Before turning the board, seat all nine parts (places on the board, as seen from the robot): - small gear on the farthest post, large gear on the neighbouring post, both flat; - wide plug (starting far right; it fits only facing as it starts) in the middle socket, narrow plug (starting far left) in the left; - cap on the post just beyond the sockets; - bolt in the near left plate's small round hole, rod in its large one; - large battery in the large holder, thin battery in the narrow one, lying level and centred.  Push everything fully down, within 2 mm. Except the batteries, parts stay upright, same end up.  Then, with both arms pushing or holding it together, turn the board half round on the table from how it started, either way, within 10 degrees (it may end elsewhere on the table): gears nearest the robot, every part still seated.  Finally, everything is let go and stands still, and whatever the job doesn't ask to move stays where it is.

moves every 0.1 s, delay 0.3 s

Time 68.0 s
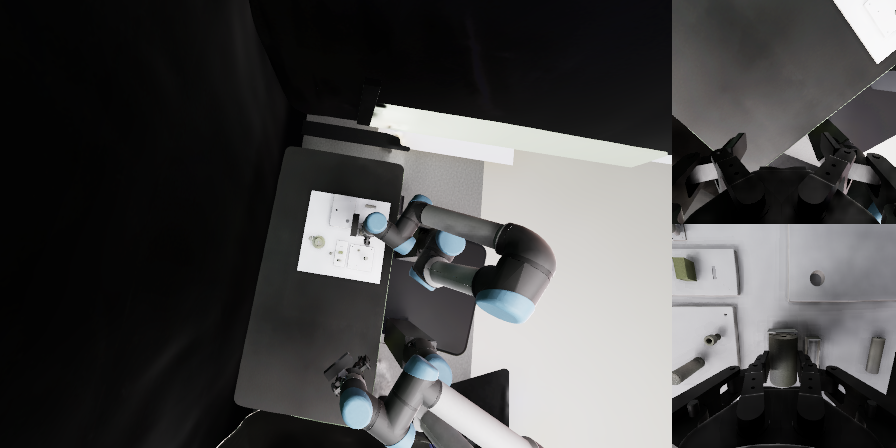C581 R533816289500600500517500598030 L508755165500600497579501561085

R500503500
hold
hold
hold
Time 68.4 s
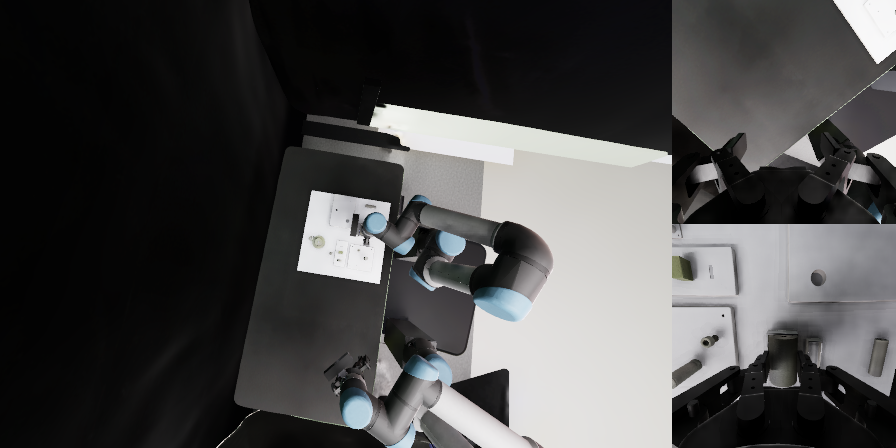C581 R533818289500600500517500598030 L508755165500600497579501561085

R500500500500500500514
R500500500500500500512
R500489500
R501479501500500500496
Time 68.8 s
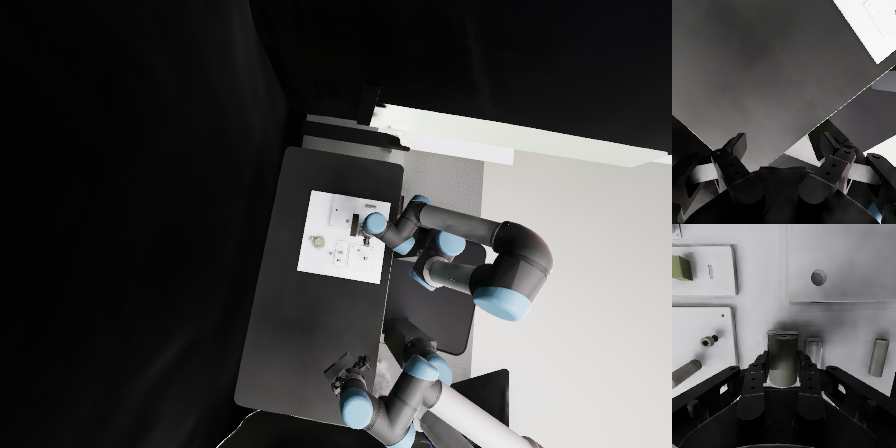C581 R533818289500600500517500598030 L508755165500600497579501561085

R503476515500500500489
R505483529500501501489
R509491554
R512495567
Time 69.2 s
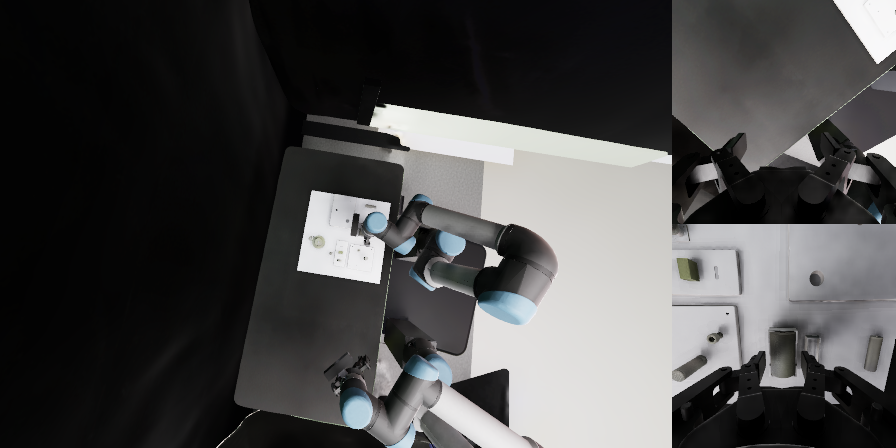C581 R534814289501600500517500599037 L508755165500600497579501561085

R512501568500501500500
R510504558
R506510535
R503514520
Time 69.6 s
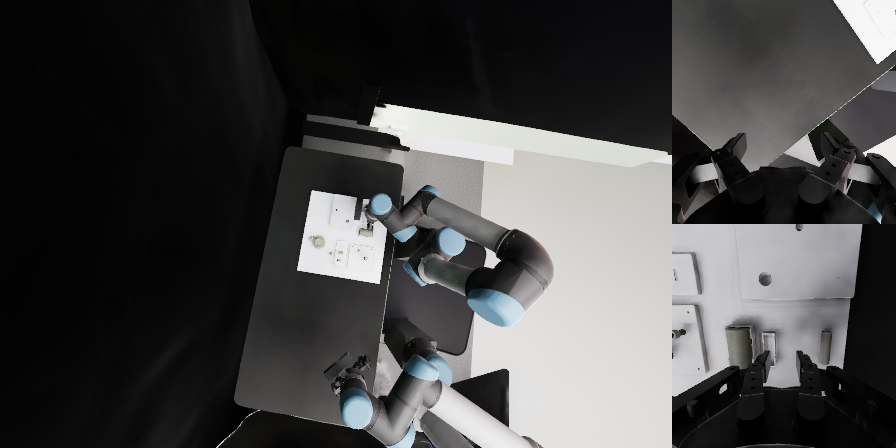C581 R538811311500600500518500598031 L508755165500600497579501561085

R500511505
R500504503
hold
hold
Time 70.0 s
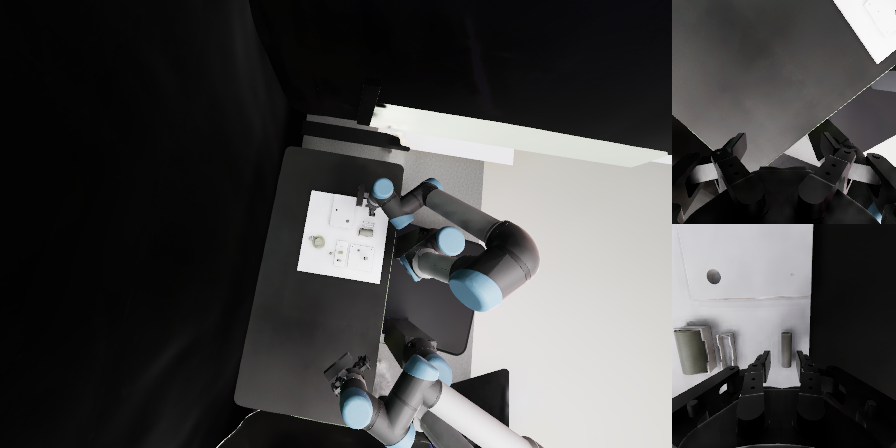C581 R540815319500600500519500598031 L508755165500600497579501561085

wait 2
R500505502
R500511502
R500516502
R500516500
R500510500
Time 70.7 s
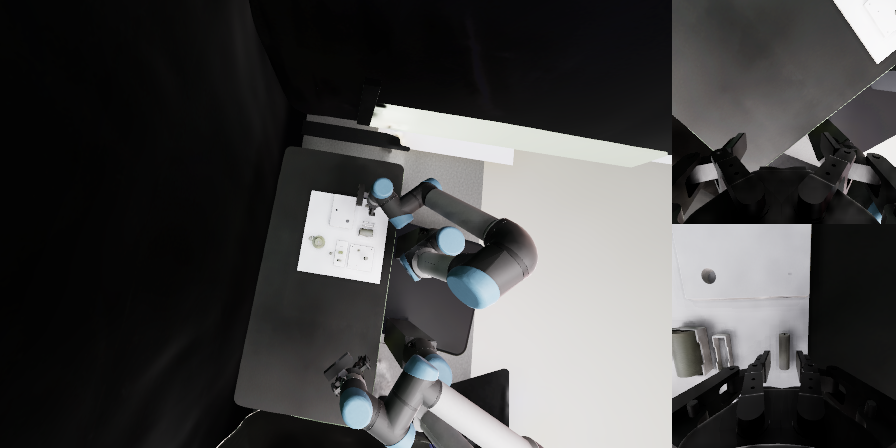C581 R540816320500600500519500598031 L508755165500600497579501561085

R500505499
hold
hold
R500500499500501500469
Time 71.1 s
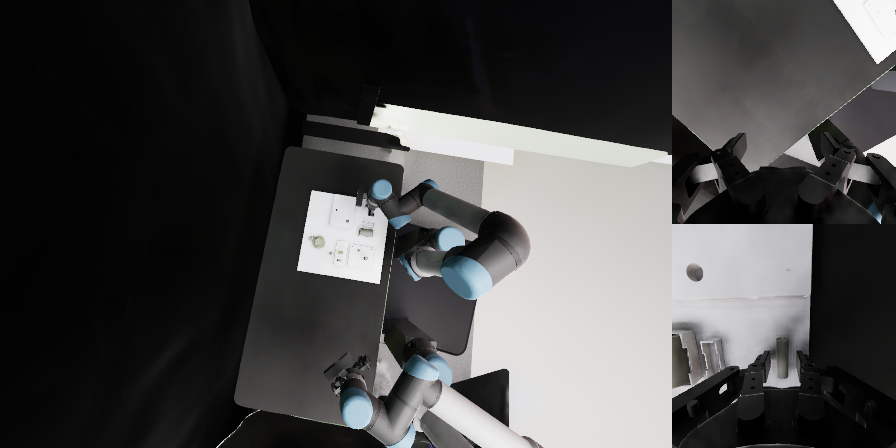C581 R540821321500600500519500598031 L508755165500600497579501561085

R500500499500500500469
R500500499500500500469
R500501499500500500483
R500501500500500500487
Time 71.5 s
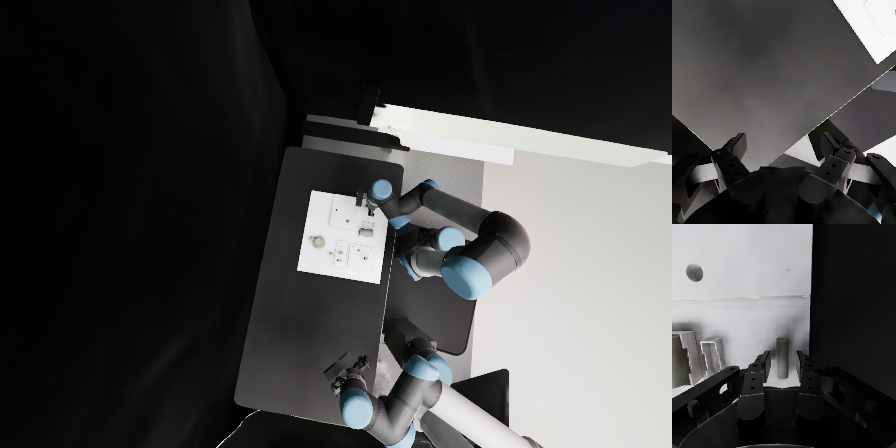C581 R540821320500600500520500598017 L508755165500600497579501561085

R500500500500500500487
R501500499500500500487
hold
hold
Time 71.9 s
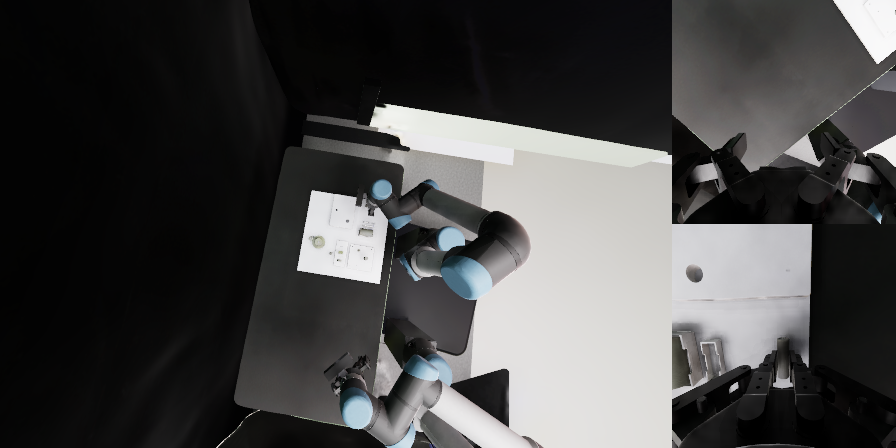C581 R540821321500600500519500598013 L508755165500600497579501561085

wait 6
R500492500
R500483500
R499470498
R498464495
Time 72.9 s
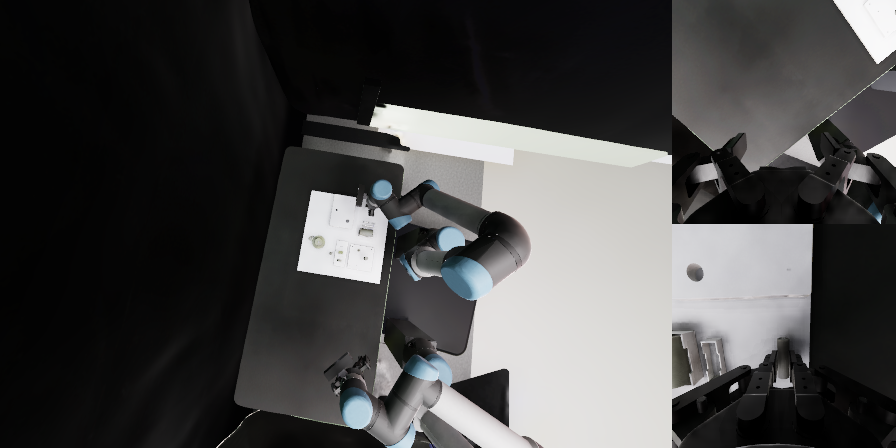C581 R540821320500600500519500598013 L508755165500600497579501561085

R496472480500499498490
R494485466500499497490
R492498454500498495490
R492500452500498496490
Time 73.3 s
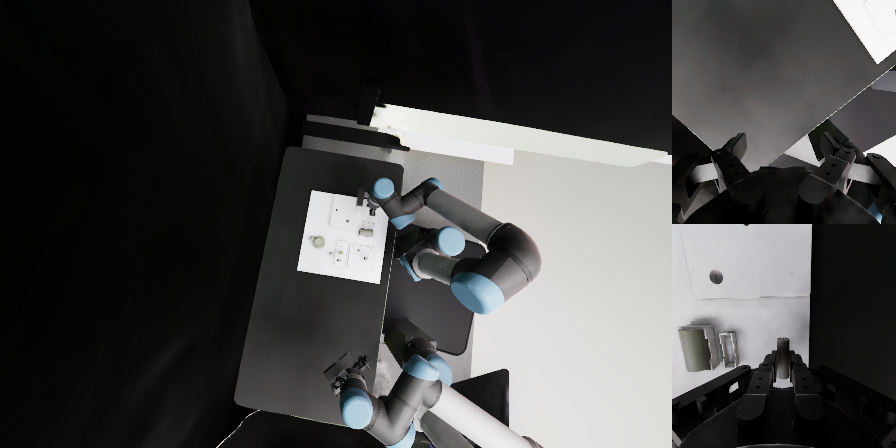C581 R540811318501600500520500598013 L508755165500600497579501561085

R494509464500498497490
R496517478
R498520493
R499517497
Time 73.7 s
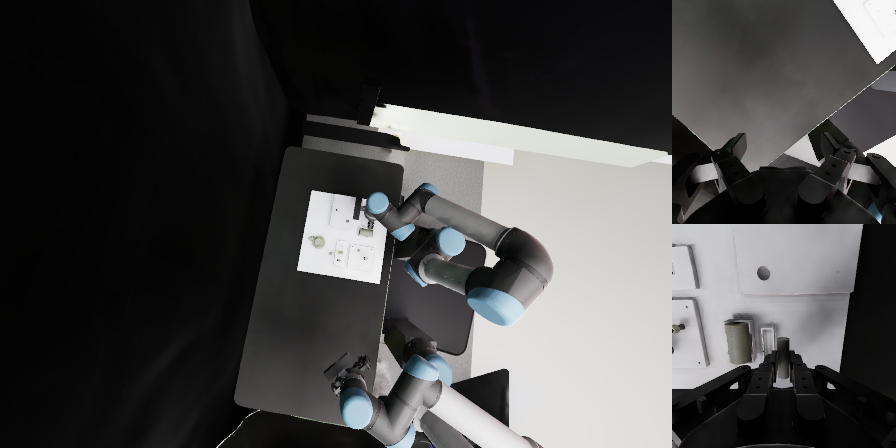C581 R538810303506600499518500598013 L508755165500600497579501561085

R499509500
R499504500
hold
hold
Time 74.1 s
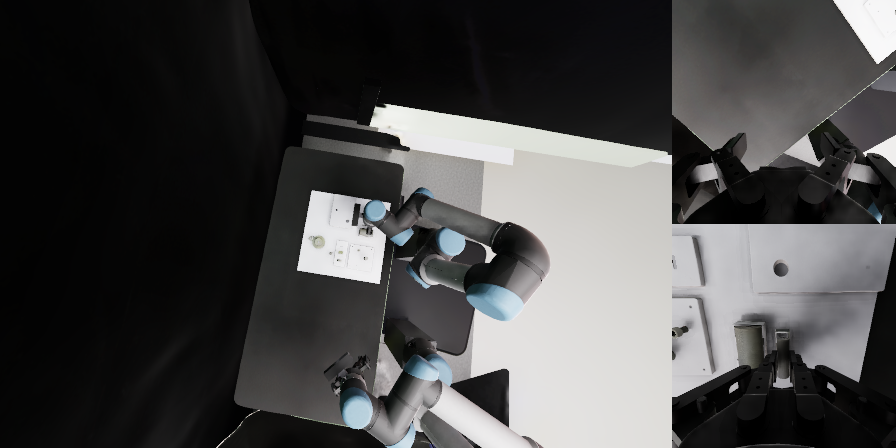C581 R537816299507600499517500598013 L508755165500600497579501561085

R499501500
R498501500
R499502500
R499502500
R499502501
R497501501
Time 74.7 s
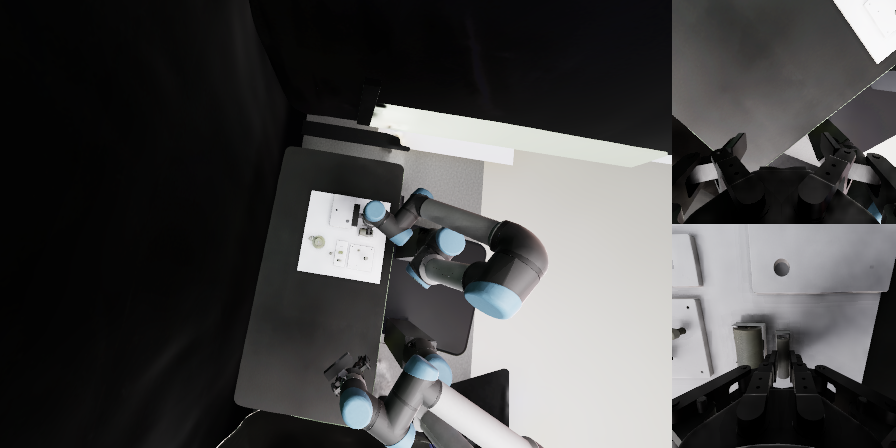C581 R537817299506600499517500599013 L508755165500600497579501561085

R498501501500500501490
R498501501500500503490
R500502501501500505490
R500501501501500506490
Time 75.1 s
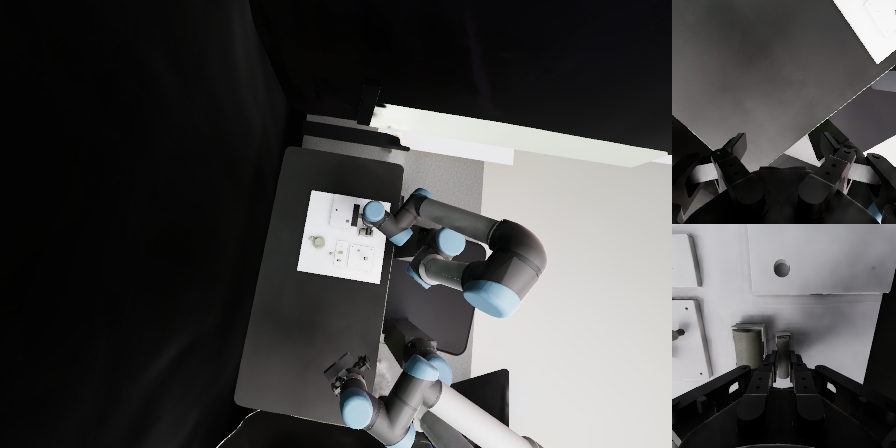C581 R537818299506600499517500599013 L508755165500600497579501561085

R501501500501500504490
R500499501
hold
hold
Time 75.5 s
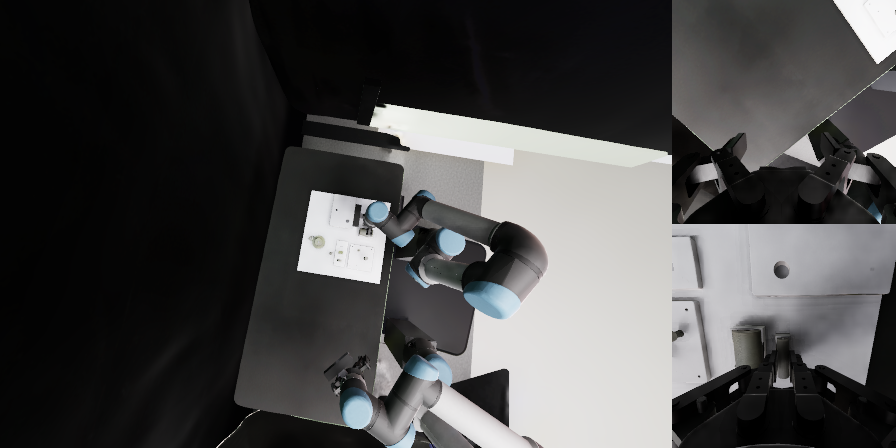C581 R537819299501600500517500599013 L508755165500600497579501561085

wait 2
R499499500500500500514 L496500509500502500500
R499499500500500500506 L493500517500504500500
R499489500500500500540 L483503541500511500500
R500478500500500500540 L476507558501515500500
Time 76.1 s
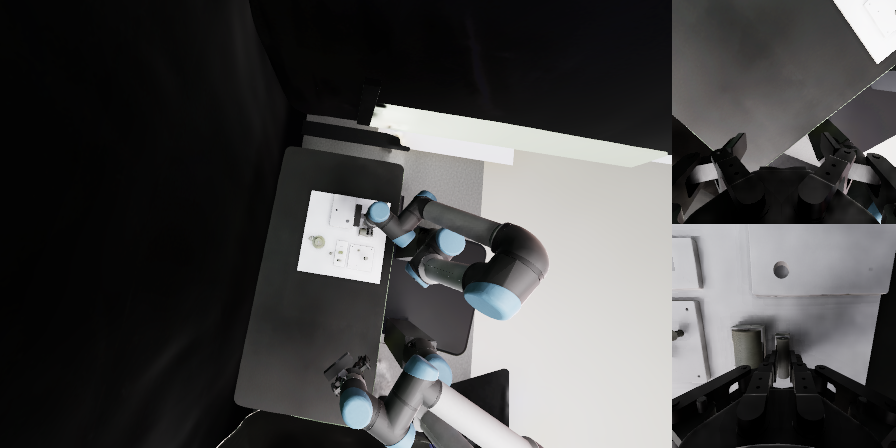C581 R537818299500600500517500599013 L508755165500600497579501561085

R499475498500492501540 L468521578501520500500
R499481496500484501540 L466533583501521499500
R497491493500467500536 L464543588500523499500
R497496491500456500524 L464544588501523499500
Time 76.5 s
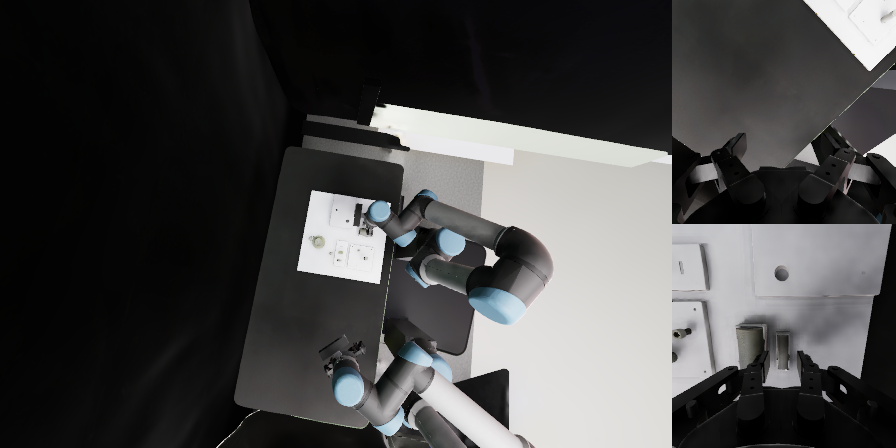C581 R537814299500600500516500599038 L502757180500600498587501550085

R496500488500446500513 L465545588501523500500
R496500487500445500500 L465545587501522500500
R496500486500444500500 L465546587501522500500
R496500487500443500500 L464546587501522500500
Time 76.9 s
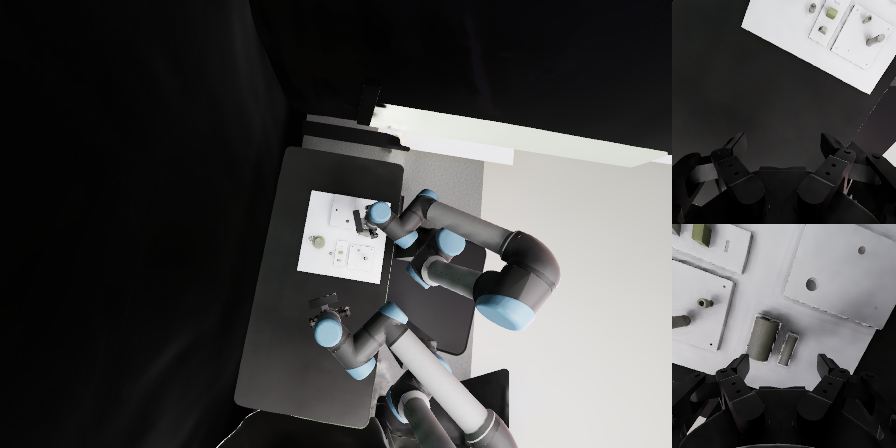C581 R536810296500600500467500594080 L488774215501600499598500521085

R497503487500447500500 L468546579501520500500
R497507488500450500500 L472546570500518500500
R498509491500465499500 L483546546500512500500
R499509494500475499500 L490546529500508500500
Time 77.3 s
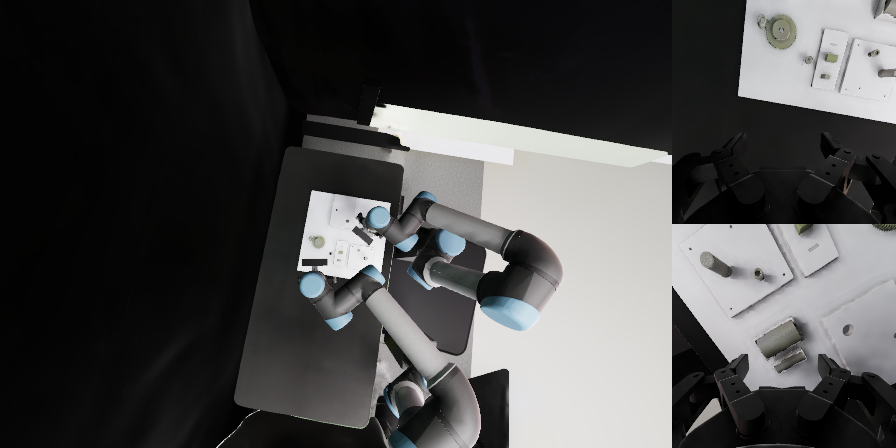C581 R534810292500600500419500558080 L478788242500600500600500497085

R500506496500490499500 L497537510
R500503498500495500500 L499528505
L501514500
L501507500
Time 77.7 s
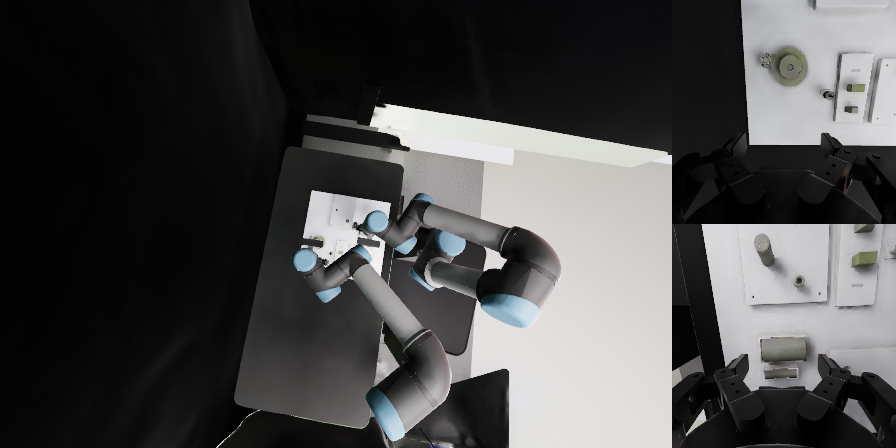C581 R533813289500600500402500518080 L471806258500600500598500482085

R501501499 L501502500
R501501499 L501502500
hold
hold
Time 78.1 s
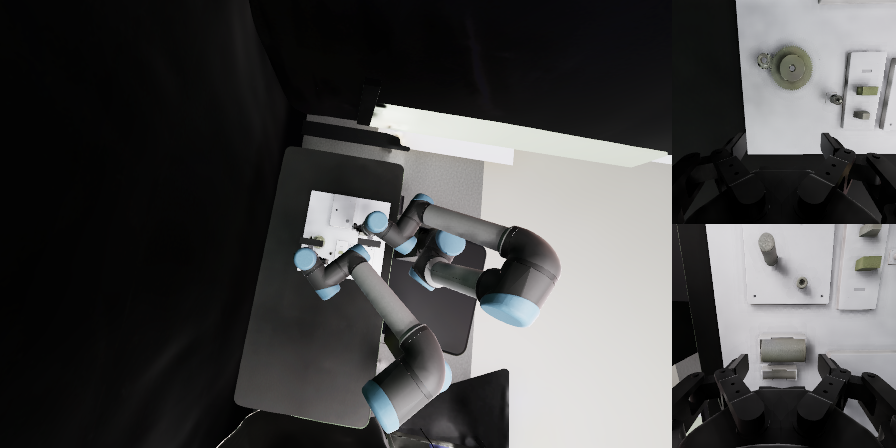C581 R533813289500600500402500517080 L471809258500600500598500482085

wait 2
R500505499 L509507500
R500510499 L519513499
R500520499 L524520498
R501526500 L521521499
R501525500 L511523500
R500518500 L505524500
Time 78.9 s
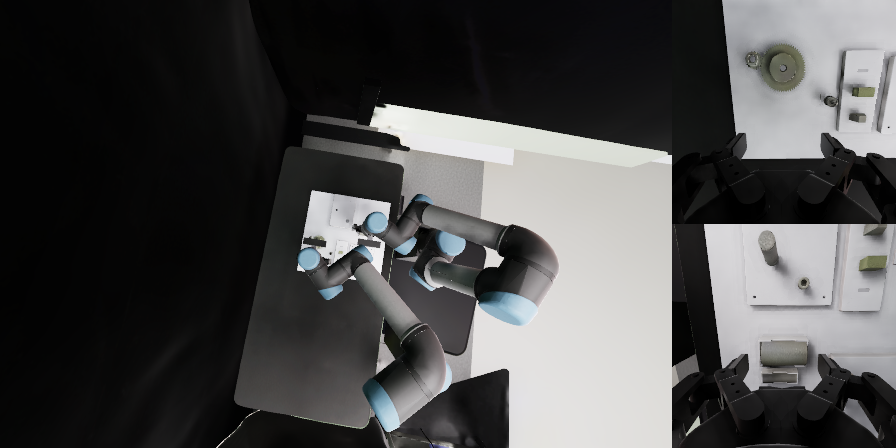C581 R533815289500600500402500517080 L476813258500600500598500482085

R499508500500500500490 L500521500
R500504500500500500490 L500519500
R500499500500500500490 L500511500
L500505500
